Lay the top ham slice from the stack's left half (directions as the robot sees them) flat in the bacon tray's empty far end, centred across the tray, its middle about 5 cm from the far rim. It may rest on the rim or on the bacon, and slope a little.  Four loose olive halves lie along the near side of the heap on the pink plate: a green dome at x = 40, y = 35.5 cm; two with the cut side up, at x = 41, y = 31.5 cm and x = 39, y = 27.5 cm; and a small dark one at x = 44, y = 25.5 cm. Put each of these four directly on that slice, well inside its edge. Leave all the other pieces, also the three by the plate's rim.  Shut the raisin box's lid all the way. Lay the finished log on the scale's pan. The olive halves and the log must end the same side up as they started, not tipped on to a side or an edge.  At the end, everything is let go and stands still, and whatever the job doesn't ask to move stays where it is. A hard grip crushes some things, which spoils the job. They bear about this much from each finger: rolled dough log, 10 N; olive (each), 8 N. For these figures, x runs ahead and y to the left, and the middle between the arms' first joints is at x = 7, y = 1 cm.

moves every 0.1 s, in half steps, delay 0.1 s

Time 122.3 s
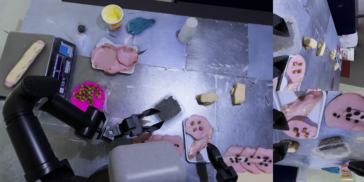C574 R575722253479555581487417554024e573640131 L525718284589531534536500407039e406648288

done
